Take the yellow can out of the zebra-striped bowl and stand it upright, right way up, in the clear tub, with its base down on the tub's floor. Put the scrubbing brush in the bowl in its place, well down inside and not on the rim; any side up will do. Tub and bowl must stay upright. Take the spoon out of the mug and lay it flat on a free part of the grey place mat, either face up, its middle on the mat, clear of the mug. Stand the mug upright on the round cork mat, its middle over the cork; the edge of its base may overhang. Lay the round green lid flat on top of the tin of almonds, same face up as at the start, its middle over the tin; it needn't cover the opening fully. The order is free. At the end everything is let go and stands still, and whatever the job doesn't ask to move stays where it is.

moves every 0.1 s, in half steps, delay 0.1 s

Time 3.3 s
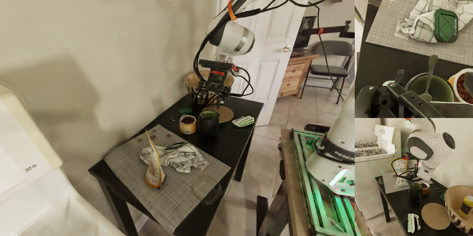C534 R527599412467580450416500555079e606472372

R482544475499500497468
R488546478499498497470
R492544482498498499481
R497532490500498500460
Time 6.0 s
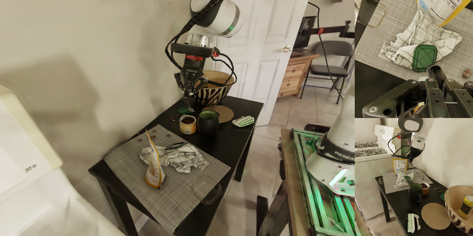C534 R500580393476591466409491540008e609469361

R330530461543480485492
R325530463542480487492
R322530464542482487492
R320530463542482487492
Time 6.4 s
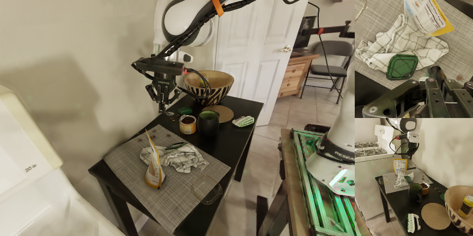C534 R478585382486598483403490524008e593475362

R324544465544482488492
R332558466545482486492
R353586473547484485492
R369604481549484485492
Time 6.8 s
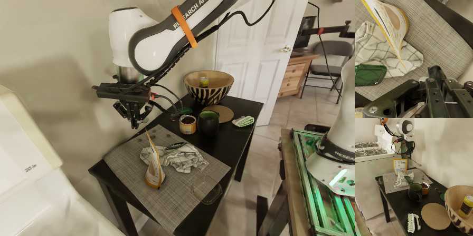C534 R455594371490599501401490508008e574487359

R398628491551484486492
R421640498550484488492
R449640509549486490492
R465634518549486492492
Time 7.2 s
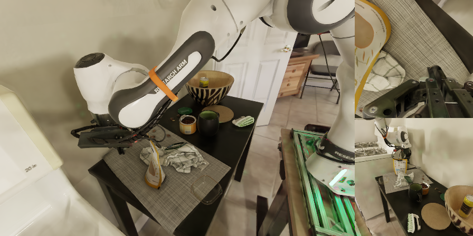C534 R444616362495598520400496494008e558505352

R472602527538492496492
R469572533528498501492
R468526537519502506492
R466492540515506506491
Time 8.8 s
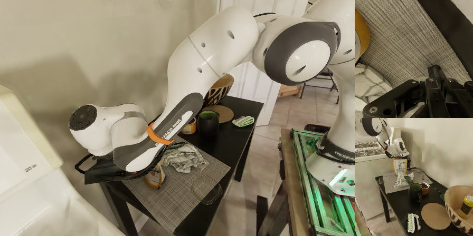C534 R440635365496592538401500489008e550523346

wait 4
R503502499
R503504499
R503504499500500500526
R503504499500500500526
R503504499500500500525
R503504499500500500515
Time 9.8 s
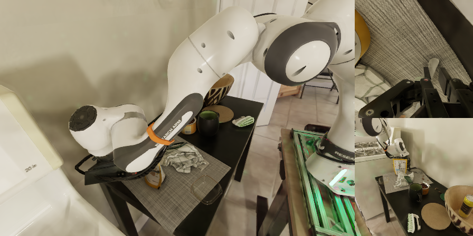C534 R440635365496592538401500489024e550523346

R502504501
R502504501
hold
hold
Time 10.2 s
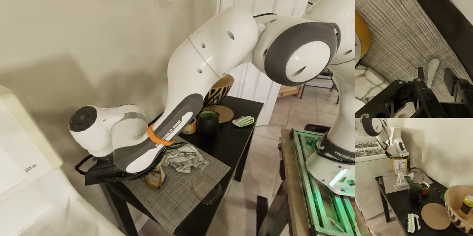C534 R440636365496592538401501489034e550523346

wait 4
R499470493
R500440485
R491388494495502502500
R486344507490504504500
R495318533485504505500
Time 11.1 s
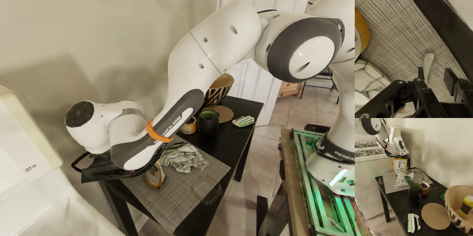C534 R438629365495592539401499489034e551520346

R507314551479504504500
R551342571475504503500
R590370582473502502500
R635420583473502502505
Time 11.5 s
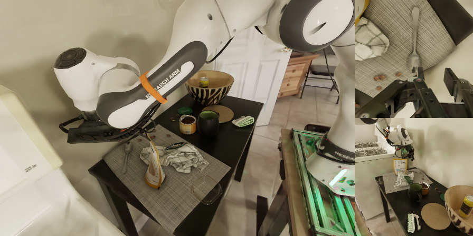C534 R436603374491593534400493493034e557507351

R663454577472500504505
R682490568472500506505
R694508560473500508500
R696516554474500511500
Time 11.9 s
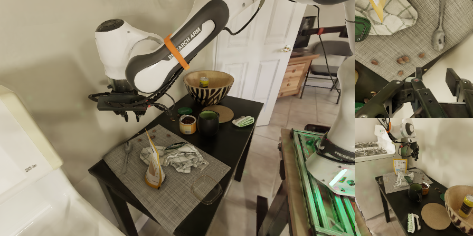C534 R454596391491596526400491497040e570490358

R697516552474500511500
R692514553476500512500
R688510557477502514500
R683508560477502514500
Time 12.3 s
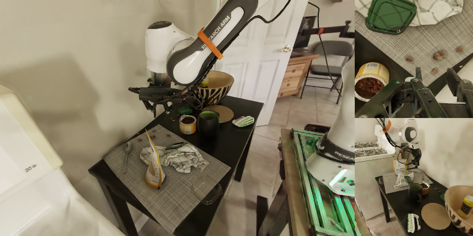C534 R480601403488598516401488501040e586479363

R680508563479502515500
R673508562481502514500
R666510564483502515500
R632516552488502513500
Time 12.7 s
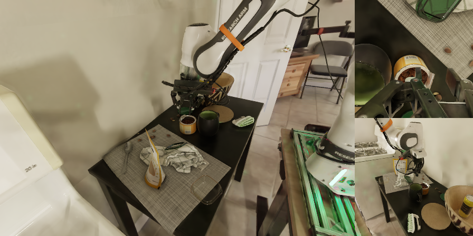C534 R505605414485599505401485505040e598473365

R602520542493500512500
R558512522498500510500
R527502507501498509500
R509494499501498507500
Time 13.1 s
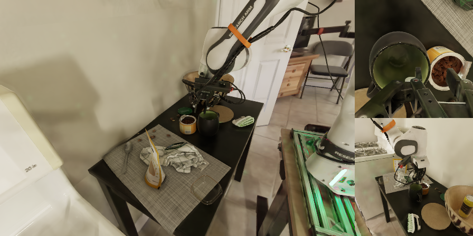C534 R520609420482598501402482507040e604471366

R503488499501500507500
R502486501501500507500
R502486501501500507500
R503488499
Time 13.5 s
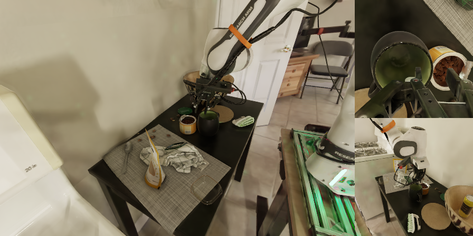C534 R520609420481598501402481506040e604471366

R503492499
R503496499
hold
hold
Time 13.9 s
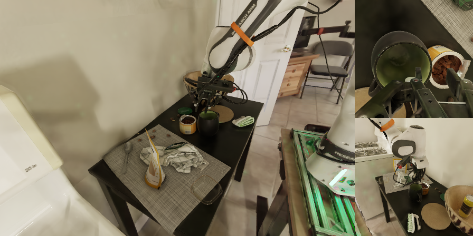C534 R521607420479598501402479506040e606471365

hold
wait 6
R492520503
R487538505
R483550506
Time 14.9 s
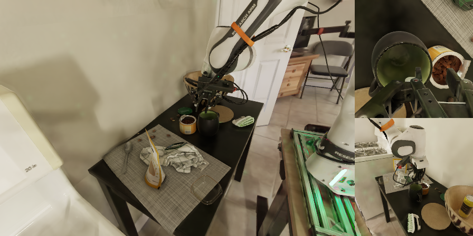C534 R521608420479598501402479506040e605471365

R482558508
R481556510501500498493
R480550511501500498493
R480534511501500498461
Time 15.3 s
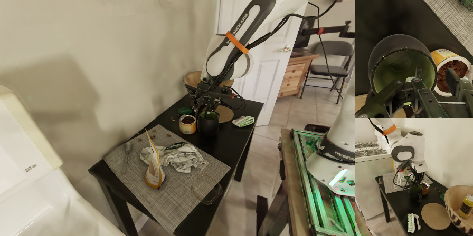C534 R520615420479598501402479506036e600473368

R483520510500498500466
R484510508500498500470
R485504509500500500480
R488504508500500500491
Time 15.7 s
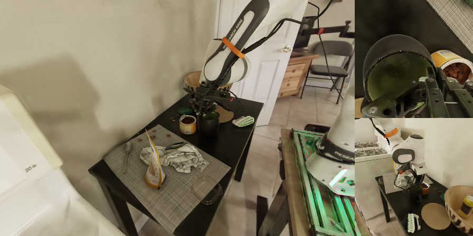C534 R519617420479598502402479506009e598474369

R491506507498500499491
R491506505498500499491
R492508503
R493508501
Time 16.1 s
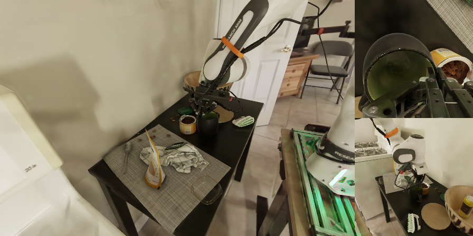C534 R518617421479598502402479506008e597474369

R496508498
R501506498
R502482496
R504456495
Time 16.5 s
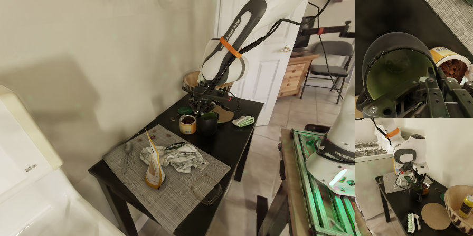C534 R517617422479598502402479506008e597475370

R514444514
R524434536
R545436581
R562442618
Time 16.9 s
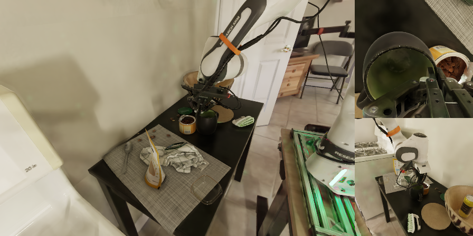C534 R518615424479598500402479507007e598474370

R574456641
R576470648
R558492617
R536510586
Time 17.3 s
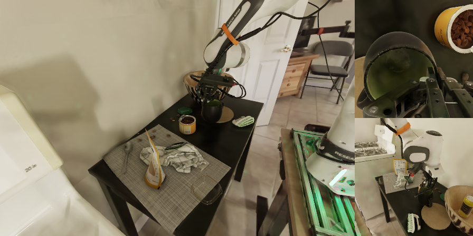C534 R528612444480598501402480507007e600475374

R512510544
R499502519
R493488506
R497484501
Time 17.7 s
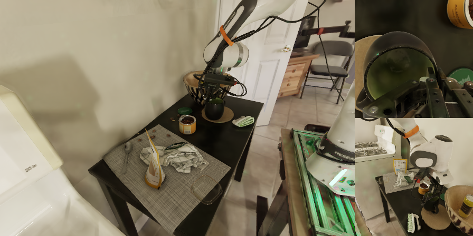C534 R532615452480598501402480507008e598477379

R498484499
R498484499
R498484499
R500486500
R501486498
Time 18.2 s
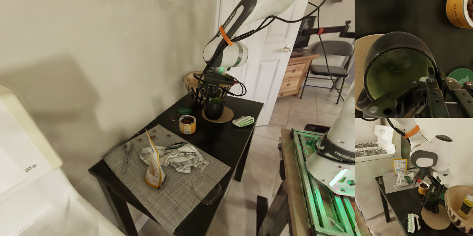C534 R531615452480598501402480506007e598477379

R503488499
R503490497
R503490497
R502492494
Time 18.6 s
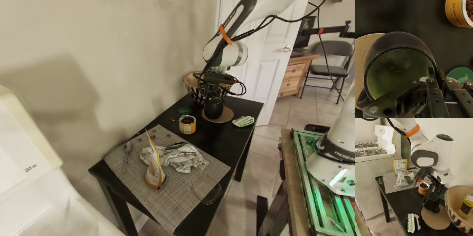C534 R531614453480598501402480506007e598477379

R502494494
R504498495
R504502495
R506504496
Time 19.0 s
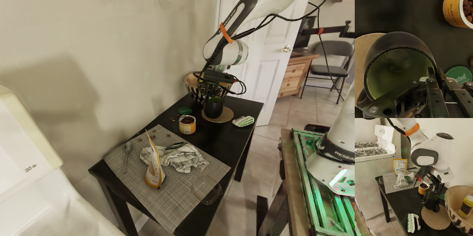C534 R531613452479598501402479506007e599477378

R506504496
R503502497
hold
hold
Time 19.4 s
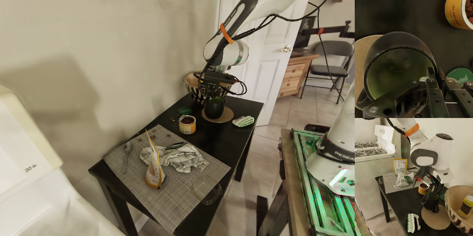C534 R531613452480598500402480506007e599477378

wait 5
R499508502
R499514502
R498514504502500501533
R497512503502500501533
R496510505502500501531
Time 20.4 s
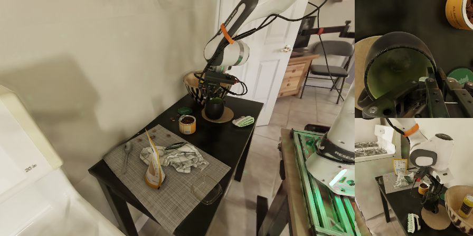C534 R532613452479598501402479507014e599476378

R497512501500498500520
R498514499500498500511
R498514499
R498514499
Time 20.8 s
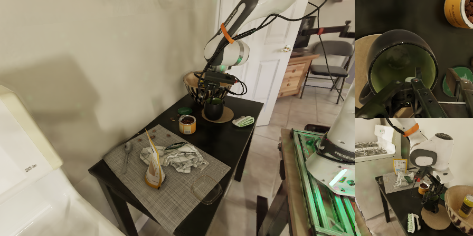C534 R531613452479598501402479506040e599476378

R498514499
R499514502
R499512502
R500508504
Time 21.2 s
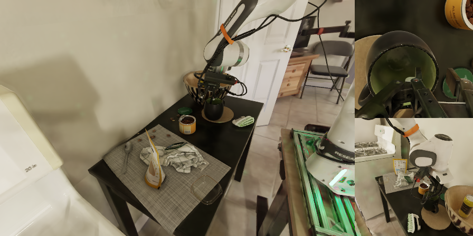C534 R531614451479598501402479506040e599477378

R500504504
R505472504
R509442504
R498424506499504497508
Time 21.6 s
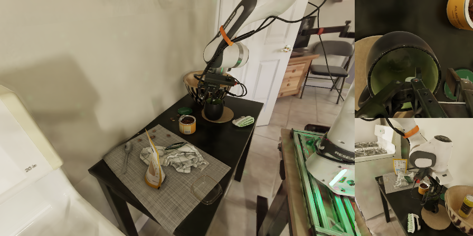C534 R531615452479598501402479506040e598477378

R489412506499508493508
R446428515496516488515
R405448522496524483509
R369486531498528480517
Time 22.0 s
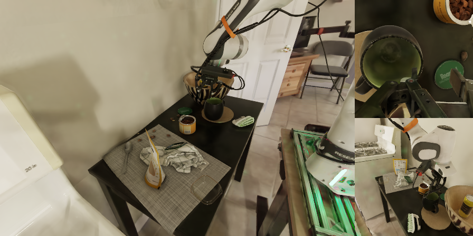C534 R527605453479598503403479509054e600476377

R349522542497532475510
R366580549499534471517
R387624553499534470510
R428658550502534468517
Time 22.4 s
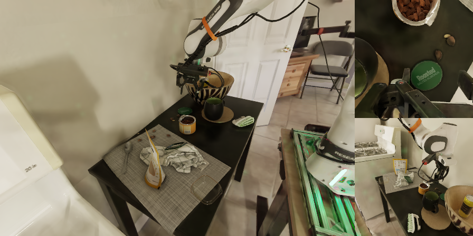C534 R506606455486599503404486524074e588483380

R458672545502532468509
R482648540504524474508
R495616539504516480500
R500572541506510485500
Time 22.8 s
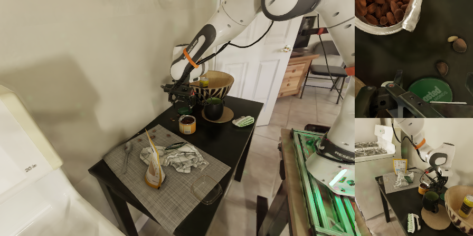C534 R499632457497600502407497536087e572500387

R502540542506508490500
R502518542507506494500
R505510541507504494500
R510502545506504496500
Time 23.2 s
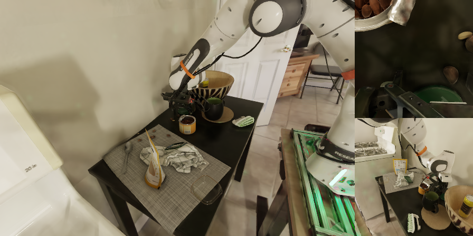C534 R499641460500600502408500539088e568508390

R512498550506504496500
R515494554504502495500
R516492556504500495500
R514494545
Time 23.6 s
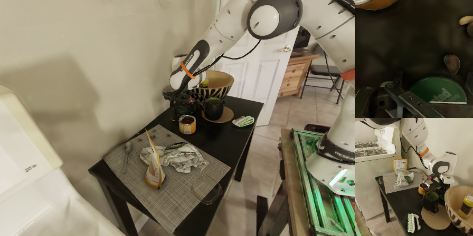C534 R501642465500600503408499540088e568510391

R511494532502500494500
R507494520502500494500
R505494513502498494500
R504494512502498494500
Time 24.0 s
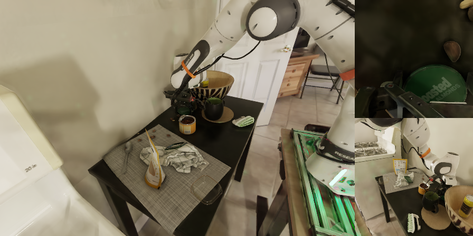C534 R502642468500600504409498540088e568510393

R504494512502498494500
R506494511502498494500
R507494509500500494500
R505496504
R502496501
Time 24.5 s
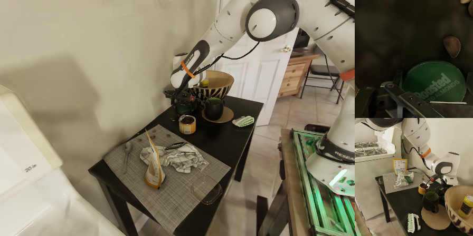C534 R502641470501600504408499539088e568511393

hold
hold
hold
hold
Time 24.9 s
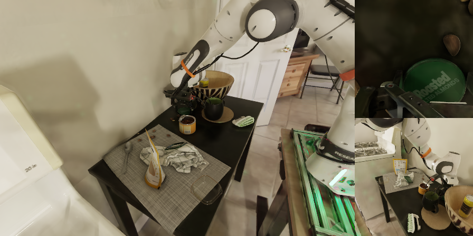C534 R502641470502600504408500539088e568511393

hold
hold
hold
hold
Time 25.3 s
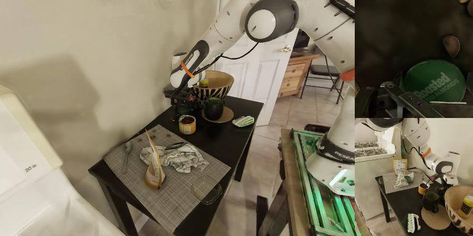C534 R502641470503600504408501540088e567511393

R502502501
R501504498
R501504498
R500504500
R500504500500500500471
R500502500500500500471
R500502500500500500475
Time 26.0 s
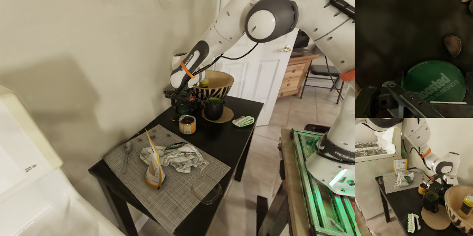C534 R502642470503600504408501540085e567511393

R500502500500500500475
R500502500500500500475
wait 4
R497478492
R493452484
R495418465
R500388448
R510380407499498502490
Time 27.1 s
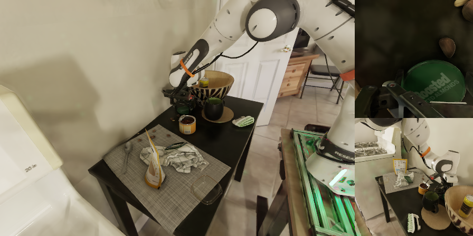C534 R500638469503600505408500540085e568509391

R525386370
R539408336
R546426318
R548444314
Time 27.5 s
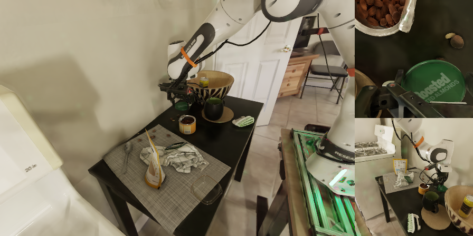C534 R499624454503600505408501539085e572497382

R546454318499498502490
R546472346
R541488372
R536510422501498507490
